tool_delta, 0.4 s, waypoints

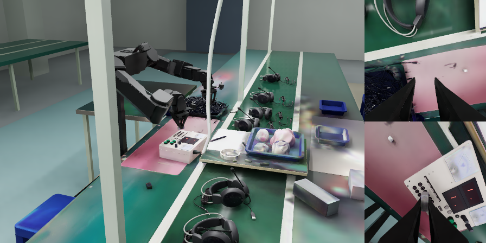R -8 694 1823, 11 99 11, 53 4 -85, 14. L 182 654 2148, 23 96 -13, -50 0 -87, 40. Camera 812, 0 34 94, 100 0 0

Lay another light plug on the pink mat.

R596375547501501468495 L500500500500500500499
